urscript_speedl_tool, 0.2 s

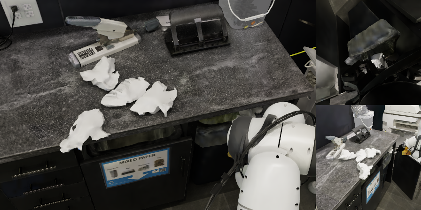R 327 1138 782, -3 72 70, -92 -30 27, 36. Camera 1036, 0 79 62, 100 0 0

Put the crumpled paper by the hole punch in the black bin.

speedl(in_tool([-0.027, 0.058, 0.133, -0.02, -0.18, -0.41]), a=5)
rq_move(254)
